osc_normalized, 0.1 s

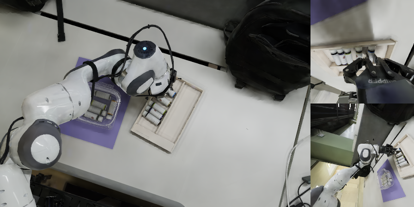R 655 -177 21, -9 -28 -96, 95 -32 0, 22. Camera 353 -221 1334, 18 6 -98, 29 -96 -1

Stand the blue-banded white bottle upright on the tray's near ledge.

[0.005, 0.002, 0.017, 0.000, 0.000, 0.000, 0.99]
